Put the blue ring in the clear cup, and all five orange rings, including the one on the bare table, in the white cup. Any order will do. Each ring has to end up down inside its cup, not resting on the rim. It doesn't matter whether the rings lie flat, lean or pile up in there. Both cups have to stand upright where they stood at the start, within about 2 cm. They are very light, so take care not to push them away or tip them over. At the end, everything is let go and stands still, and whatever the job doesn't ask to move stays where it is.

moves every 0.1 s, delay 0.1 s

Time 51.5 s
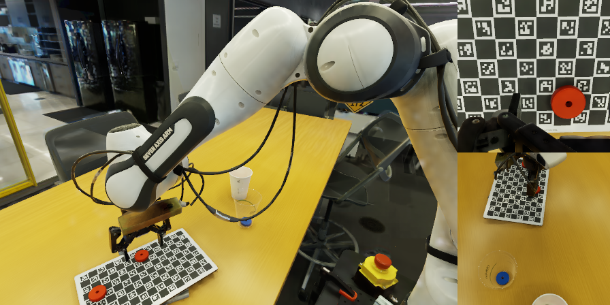C525 R449630373504600494419500441083e541500344

R491508505
R493506503
R496504501
hold
hold
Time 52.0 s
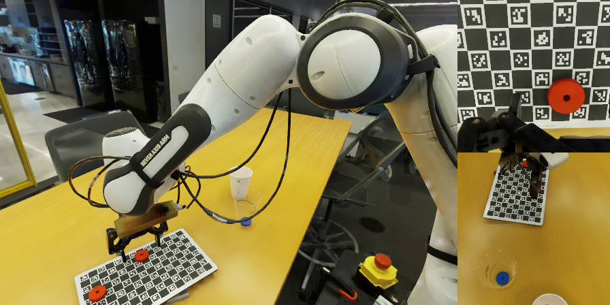C525 R446632374504600495419500442083e539502344

R501497500
R502497500
R502498500
R503498500
R503498500
R503498499
R503498499
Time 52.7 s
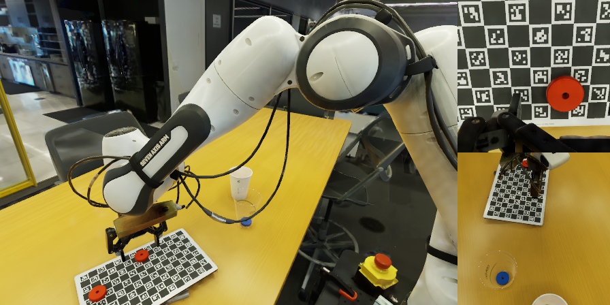C525 R446632375503600495419500442083e539502345

R503498499
R503498499
R503498499
R503498499
R503499499
R503499499
R502500499
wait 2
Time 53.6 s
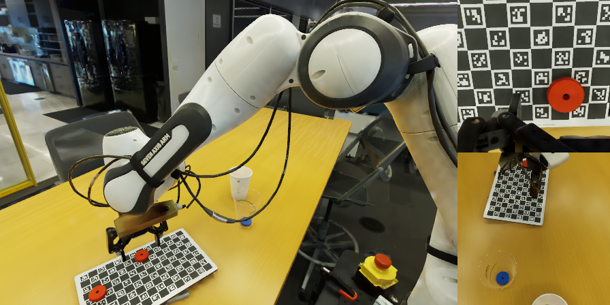C525 R447632374504600495419500442083e539502344

hold
hold
R500500500500499500460
R500499500500499500460
R500500500500499500460
R500500500500500500460
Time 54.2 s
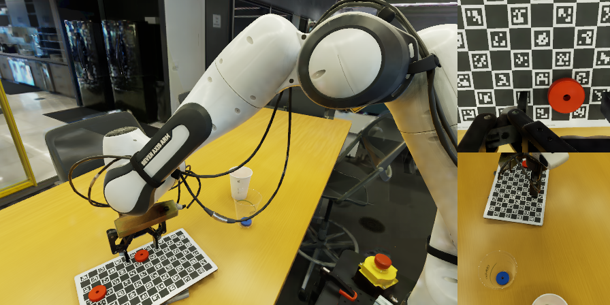C525 R447632374504600495419500442061e539501344

R500500500499500500460
R500500500499500500460
R500500500499500500460
R500500500499500500464
R500494500499500500464
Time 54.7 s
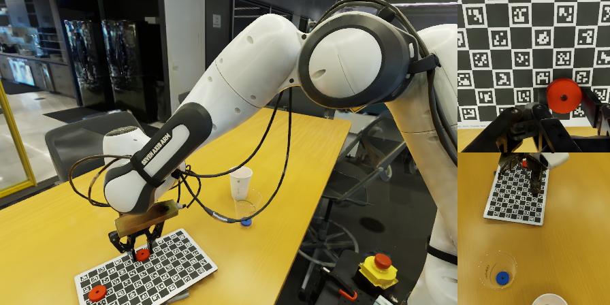C525 R447632375504600495419500441036e540501344

R499488500499500500464
R503473505
R507460511
R522453527
R535452541
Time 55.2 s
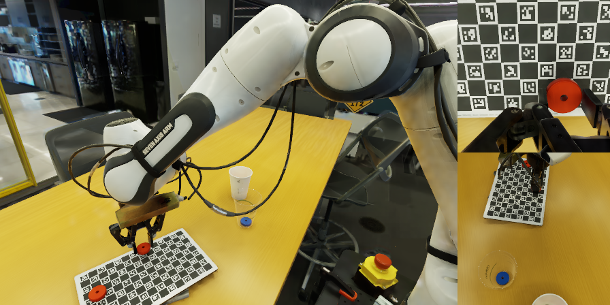C525 R448623378504600495419501441036e544498345

R549459552500501501490
R558467558
R562474559
R562478557500501501490
R560481556501500502490
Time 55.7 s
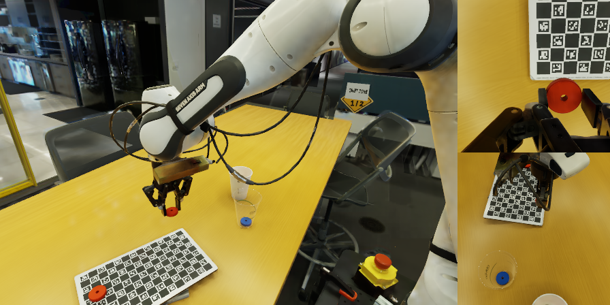C525 R468610402504600497419501441036e555489347

R559482556
R558483557501500503490
R557484559502501504490
R556485560502501504490
R554486560502500504490
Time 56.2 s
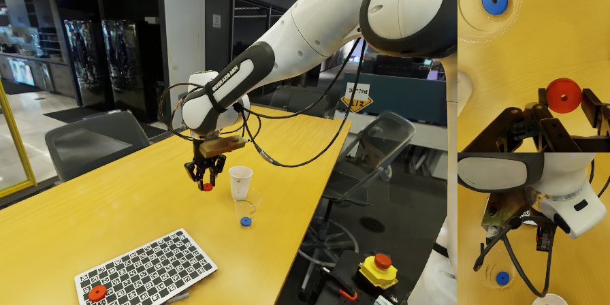C525 R492604425503600498419501441036e565485350

R550488558502500503490
R546489556501500503490
R540490552
R534491550
R523493539
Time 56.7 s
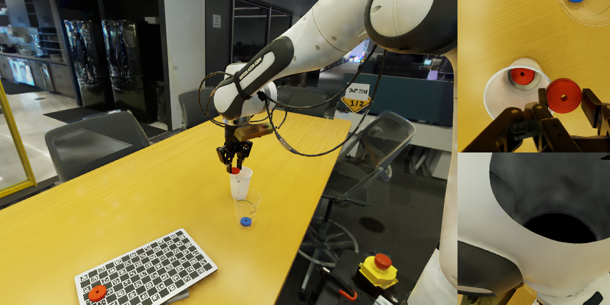C525 R512600445501600500419501441036e571484354

R513496531
R502500520
R495502513
R492503510
R491503509
